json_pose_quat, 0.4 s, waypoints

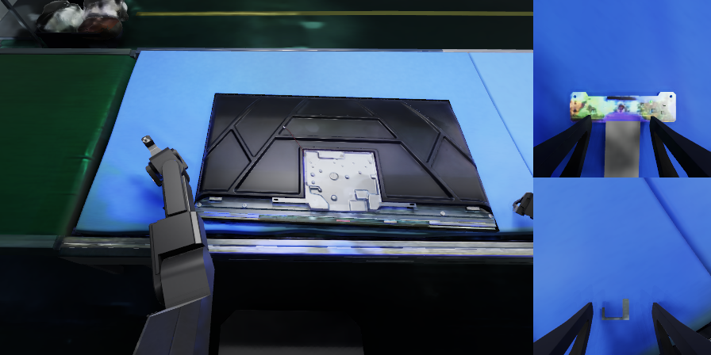R 452 -682 54, 44 -24 -86, -47 -88 1, 57. L 572 424 53, 34 29 -89, 66 -75 0, 58. Camera 141 98 806, 48 1 -88, 1 -100 0
{"right": {"position": [0.452, -0.682, 0.054], "rotation": [0.066, 0.937, -0.231, 0.253], "gripper": 0.057}, "left": {"position": [0.572, 0.424, 0.053], "rotation": [0.081, -0.911, -0.341, -0.217], "gripper": 0.058}}

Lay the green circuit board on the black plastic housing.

{"right": {"position": [0.449, -0.672, 0.041], "rotation": [0.063, 0.939, -0.228, 0.250], "gripper": 0.053}, "left": {"position": [0.567, 0.418, 0.043], "rotation": [0.075, -0.913, -0.342, -0.211], "gripper": 0.054}}
